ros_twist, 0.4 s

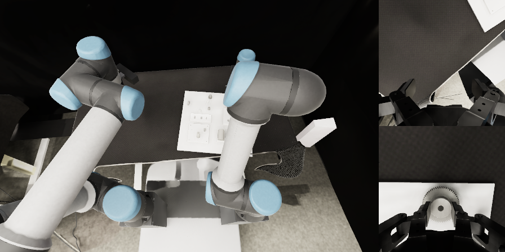R 578 -264 40, 0 0 -100, -13 -99 0, 31. L 331 257 312, -2 3 -100, -67 -74 -1, 85. Camera -96 3 949, 47 0 -88, -4 -100 -2

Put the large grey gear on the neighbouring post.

right_twist: {linear: {x: 0.000, y: 0.000, z: 0.023}, angular: {x: 0.00, y: 0.00, z: 0.00}}
right_gripper: {position: 0.000}
left_twist: {linear: {x: 0.000, y: 0.000, z: 0.000}, angular: {x: 0.00, y: 0.00, z: 0.00}}
left_gripper: {position: 0.085}
